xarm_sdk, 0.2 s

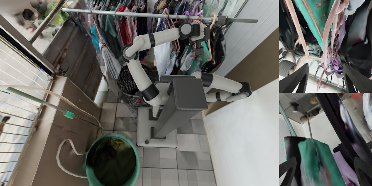R 242 -195 628, 78 -3 -62, 32 87 37, 89. L 313 -170 1099, 60 -37 -71, 14 92 -36, 52. Camera -343 175 1606, 45 3 -89, 3 -100 -2
right.set_servo_cartesian([242.0, -195.2, 628.1, 149.4, 43.7, 137.4])
right.set_gripper_position(841)
left.set_servo_cartesian([312.8, -169.5, 1098.6, -153.2, 37.3, -171.8])
left.set_gripper_position(491)

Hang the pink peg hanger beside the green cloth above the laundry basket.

left.set_servo_cartesian([331.8, -185.4, 1074.5, -152.3, 37.0, -171.1])
left.set_gripper_position(496)
